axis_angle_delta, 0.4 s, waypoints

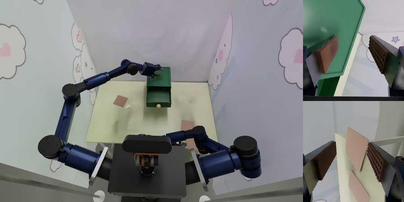R 204 -221 53, 3 -86 -50, 0 50 -86, 46. L 679 -48 286, 38 -66 -64, 32 -56 77, 45. Camera -187 -29 1282, 52 3 -85, 4 -100 -1

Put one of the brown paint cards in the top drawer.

right position: -0.2 -0.9 -4.7; rotation: -0.29 0.62 -0.73 0.2; gripper: 4.5
left gripper: 4.5
